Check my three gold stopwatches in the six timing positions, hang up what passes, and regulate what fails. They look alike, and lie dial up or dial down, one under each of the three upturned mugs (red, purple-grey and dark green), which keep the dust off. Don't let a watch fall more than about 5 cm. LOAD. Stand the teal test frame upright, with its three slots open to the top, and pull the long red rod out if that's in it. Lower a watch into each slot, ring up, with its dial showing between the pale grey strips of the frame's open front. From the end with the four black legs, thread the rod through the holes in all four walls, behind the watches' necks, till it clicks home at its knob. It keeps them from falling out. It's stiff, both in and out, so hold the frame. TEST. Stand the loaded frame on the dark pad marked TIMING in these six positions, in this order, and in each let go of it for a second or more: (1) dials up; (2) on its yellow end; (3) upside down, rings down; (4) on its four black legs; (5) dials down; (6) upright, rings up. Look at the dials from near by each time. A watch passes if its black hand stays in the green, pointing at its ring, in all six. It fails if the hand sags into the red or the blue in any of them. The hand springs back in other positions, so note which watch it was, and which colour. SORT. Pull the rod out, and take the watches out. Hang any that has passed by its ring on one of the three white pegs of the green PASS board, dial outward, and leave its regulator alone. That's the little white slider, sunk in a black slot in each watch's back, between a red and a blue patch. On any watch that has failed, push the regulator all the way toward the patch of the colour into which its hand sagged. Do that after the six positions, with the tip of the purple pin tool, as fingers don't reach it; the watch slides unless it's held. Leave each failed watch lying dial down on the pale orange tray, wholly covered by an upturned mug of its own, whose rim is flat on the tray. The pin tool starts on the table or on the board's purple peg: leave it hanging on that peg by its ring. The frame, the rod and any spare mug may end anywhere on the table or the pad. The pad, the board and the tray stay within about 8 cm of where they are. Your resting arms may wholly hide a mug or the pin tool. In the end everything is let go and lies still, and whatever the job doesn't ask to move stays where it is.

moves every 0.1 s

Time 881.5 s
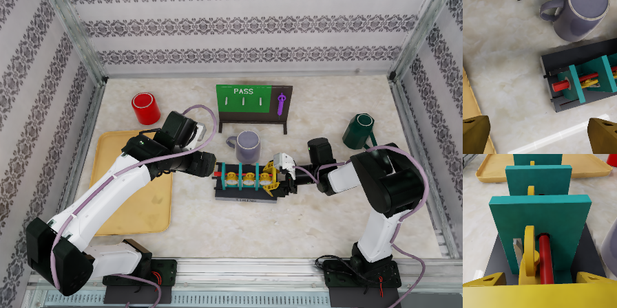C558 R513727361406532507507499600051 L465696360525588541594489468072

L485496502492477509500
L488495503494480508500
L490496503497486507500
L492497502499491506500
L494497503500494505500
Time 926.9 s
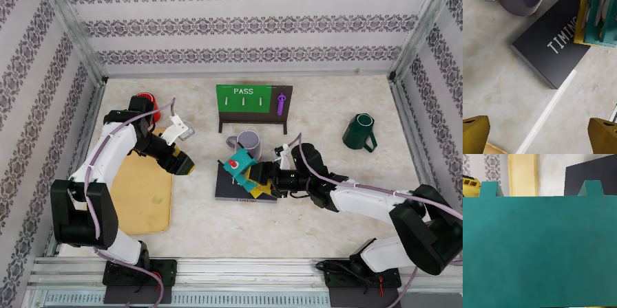C558 R502711352415546525548588501058 L457704364560580504555462425073

R497482520518513482490 L494503507501497502500
R498483521517515482490 L495502506501498502500
R500485521517516481490 L496502505
R502486522516517480490 L498501504
R503487523516518480490 L499501504
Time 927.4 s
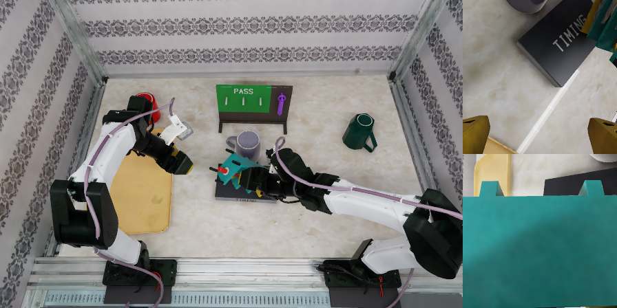C558 R501712352435565540572569506058 L456705364558581505557463427073

R503487523515518480490 L500500503
R499486523515518481490 L500500503
R497485524515518482490
R496484524516518483490
R495482523516519485490
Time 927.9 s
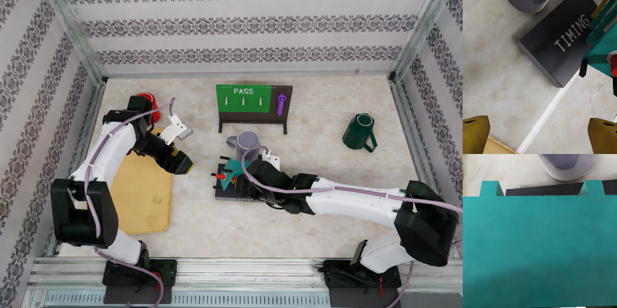C558 R503717352466577554593538503058 L456705365558581505557463427073

R494482523517519486490 L501499501
R492483522517520487490 L501498501
R493488522517520487490 L500498501
R494494521517520487490 L500498501
R496499519516519488490 L500498501
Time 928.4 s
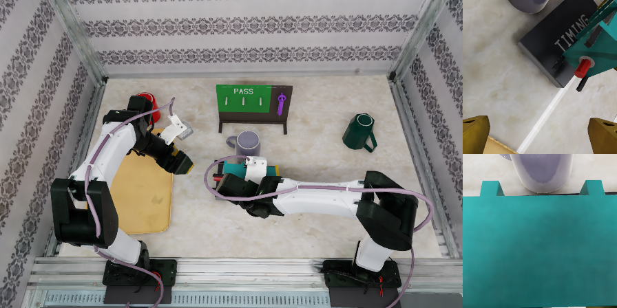C558 R501721353497576565599509494058 L456705365558581505557463427073

R497501518515518491490 L500498501
R496499517514516494490
R495497517513513499490
R494494516511511502490
R494494515510509504490
